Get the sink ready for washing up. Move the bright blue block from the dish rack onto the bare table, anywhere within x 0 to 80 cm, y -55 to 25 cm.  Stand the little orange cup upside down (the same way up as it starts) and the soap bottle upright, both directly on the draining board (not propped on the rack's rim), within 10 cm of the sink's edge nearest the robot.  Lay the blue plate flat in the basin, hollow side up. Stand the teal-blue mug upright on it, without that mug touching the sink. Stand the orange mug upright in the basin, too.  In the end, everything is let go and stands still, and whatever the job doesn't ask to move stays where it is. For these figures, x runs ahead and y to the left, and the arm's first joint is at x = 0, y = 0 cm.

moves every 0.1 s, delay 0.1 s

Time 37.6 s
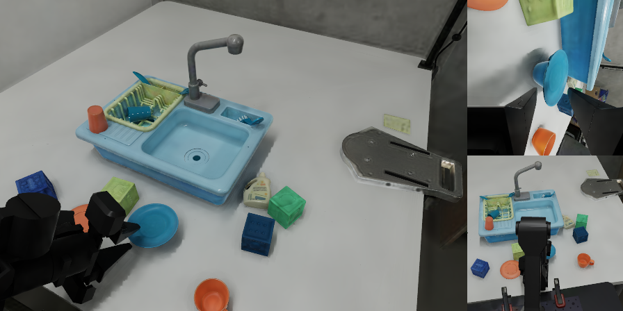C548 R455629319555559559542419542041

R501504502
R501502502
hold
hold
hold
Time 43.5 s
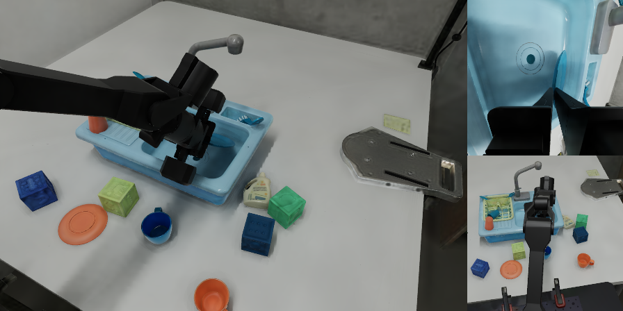C548 R485618368524580554536441572001

R498502497
R497503497501500499500
R498502497
R498502497501500499500
R498503499
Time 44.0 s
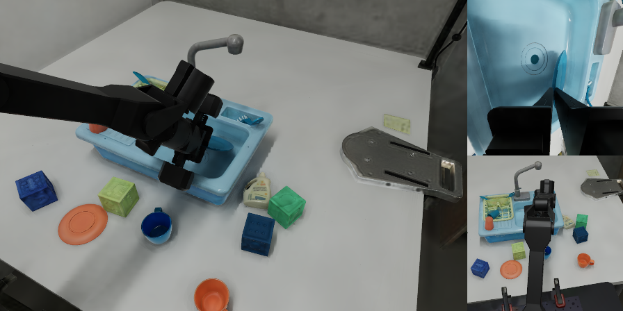C548 R484619366525579555535439571001

R499504500
R500504500
R499506500
R500506500
R500505500
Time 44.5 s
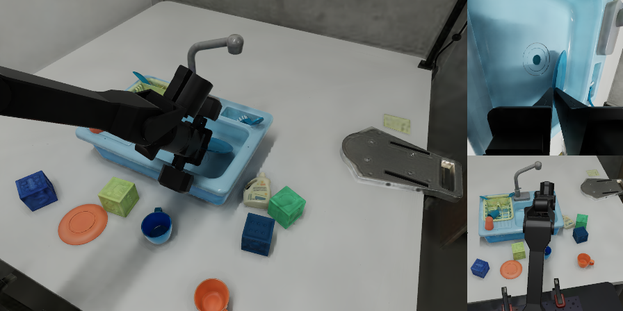C548 R484621367526579556535439571001

R499504500
R500504500
R500506500
R500506500
R500504500
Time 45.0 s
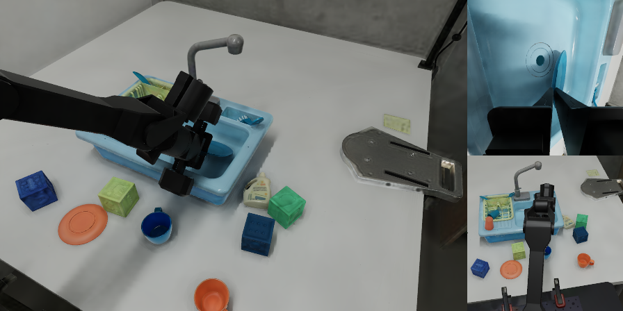C548 R484623366525579556535439571001

R500505500
R500504500
R499503500
hold
hold
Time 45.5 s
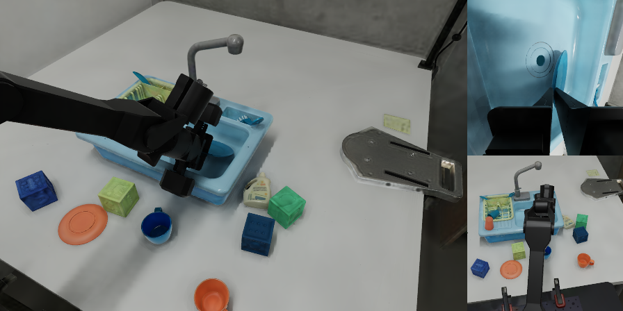C548 R485624367526579556535438571001

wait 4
R499500499500500500515
R499500499500500500515
R500500500500500500510
R501498501
R501498501
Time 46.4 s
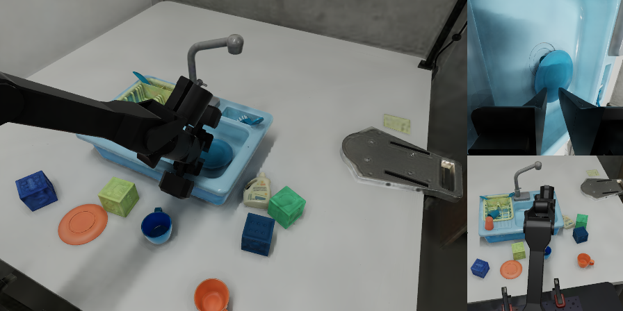C548 R484625366526579556535439571015

hold
hold
R494482487
R487466475
R483463467
R481469466
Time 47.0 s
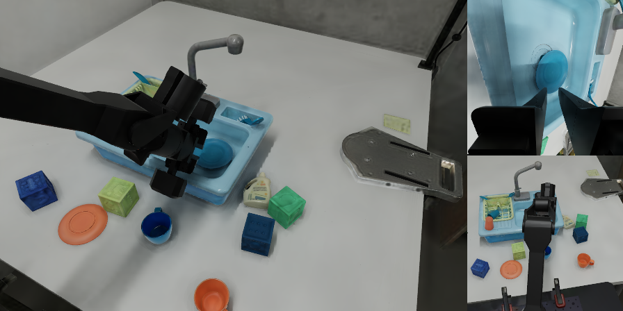C548 R481616360526579556535438571015

R480472464
R481471465
R489482479
R496495493
hold
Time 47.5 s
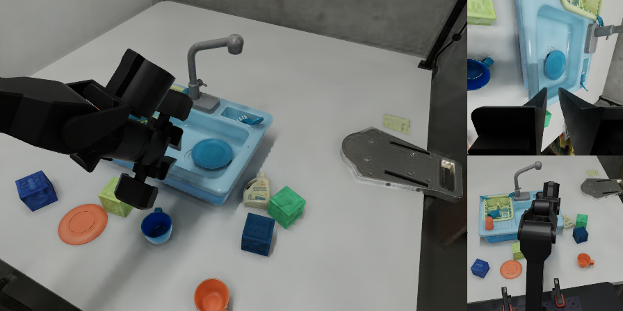C548 R474603347526578556535438570015

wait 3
R500502499500501501500
R500505497501504504500
R499509494503507508500
R498514491504511511500
R498518489505514514500
